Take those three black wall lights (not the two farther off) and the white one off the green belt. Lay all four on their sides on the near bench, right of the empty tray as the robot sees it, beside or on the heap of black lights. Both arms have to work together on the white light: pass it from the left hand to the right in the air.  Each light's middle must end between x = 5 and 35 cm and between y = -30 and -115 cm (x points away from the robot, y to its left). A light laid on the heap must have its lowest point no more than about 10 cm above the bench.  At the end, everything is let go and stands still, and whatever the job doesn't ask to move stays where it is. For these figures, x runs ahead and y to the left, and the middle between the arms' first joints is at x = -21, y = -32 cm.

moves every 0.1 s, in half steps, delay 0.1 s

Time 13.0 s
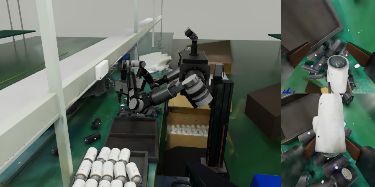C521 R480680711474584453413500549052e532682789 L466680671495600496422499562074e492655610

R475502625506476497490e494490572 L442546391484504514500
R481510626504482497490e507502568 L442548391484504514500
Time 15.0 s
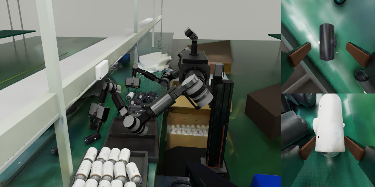C521 R477710804487581442403500523062e561688843 L424697606473591469425500566074e488662566

hold
hold
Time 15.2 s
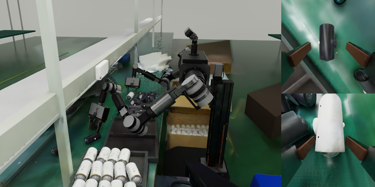C521 R477709804486581442403500523065e561688843 L424697606473591469425500566074e488661566

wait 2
R501482504 L499518494
R501462506 L496536488
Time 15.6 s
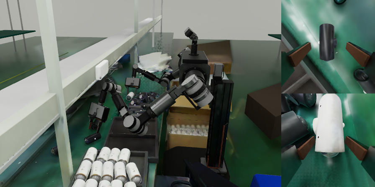C521 R477709804487581442403500522065e560688843 L424697606473591469425500566074e488662565

R502436512 L496548488
R502418518 L494556489
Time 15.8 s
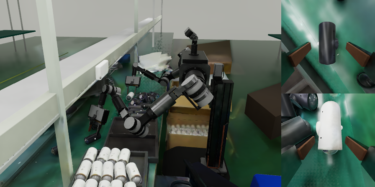C521 R478704805487581442403500522065e559686844 L423702605473591469425500566074e489664564

R501432518 L495546491
R500450516 L497534494e513522504
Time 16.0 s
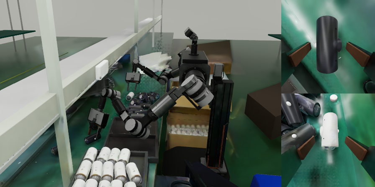C521 R478694807487581442403500522065e556682846 L422708604473591469425500566074e491667563

R499474508 L500516498500500500463e509516507
R498492502 L502506500500500500463
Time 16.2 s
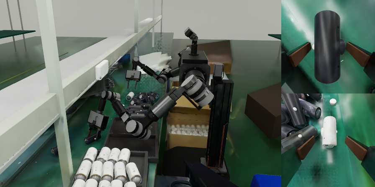C521 R478691808486581443403500522065e555681846 L422710603473591469425500566054e492668564

L500500500500500500484
L500500500500500500484
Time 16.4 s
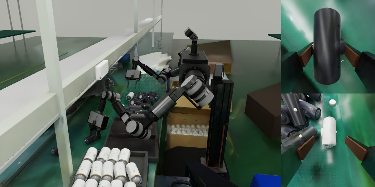C521 R478691808486581443403500522065e555681846 L422710603473591469425500566054e492668564

L500500500500500500484
L500474500
L502448502
L503438506
